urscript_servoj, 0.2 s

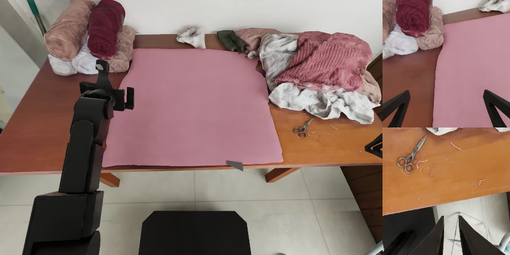R joints 18 46 -19 -104 -48 -5 76, 409 -490 127, 34 -5 -94, -14 -99 0, 19. L joints 8 -11 1 99 1 -2 -47, 610 278 143, 86 10 -51, 0 -98 -18, 99. Torso joints 20. Base. Camera 219 26 567, 51 0 -86, 0 -100 1
servoj([0.3058, 0.8055, -0.3345, -1.8136, -0.8445, -0.0938, 1.3202]) # right
rq_move(206) # right
servoj([0.1364, -0.1870, 0.0159, 1.7193, 0.0097, -0.0359, -0.8269]) # left
rq_move(2) # left
set_torso([0.020])
set_base([0.000, 0.000, 0.0000])

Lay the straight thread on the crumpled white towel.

rq_move(205) # right
set_base([0.010, 0.000, -0.0006])
